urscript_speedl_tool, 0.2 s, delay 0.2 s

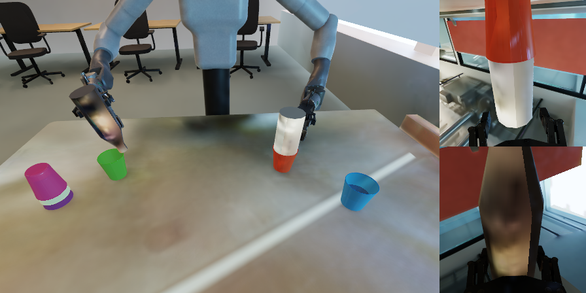R -342 255 521, 45 -8 -89, 87 -20 46, 65. L 237 360 609, -55 -9 -83, 83 0 -55, 72. Camera 514, -2 60 80, 100 3 0

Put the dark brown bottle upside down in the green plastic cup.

speedl(in_tool([0.000, -0.009, -0.017, -0.01, -0.03, -0.15]), a=5) # right
rq_move(169) # right
speedl(in_tool([0.000, 0.000, 0.000, 0.00, 0.00, 0.00]), a=5) # left
rq_move(0) # left
